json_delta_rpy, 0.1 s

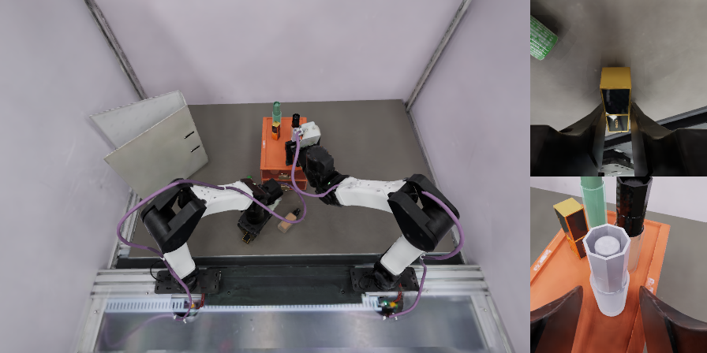R 405 -49 178, 95 28 -16, 28 -96 0, 57. L 152 111 14, 0 1 -100, -58 -82 -1, 22. Camera -155 30 924, 51 3 -86, -1 -100 -4

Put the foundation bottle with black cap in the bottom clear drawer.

{"right": {"position": {"x": -10.5, "y": -4.9, "z": 5.2}, "rotation": {"roll": -0.5, "pitch": 0.1, "yaw": 0.3}, "grip": 0.68}, "left": {"position": {"x": 0.1, "y": -0.4, "z": 8.5}, "grip": 0.00}}
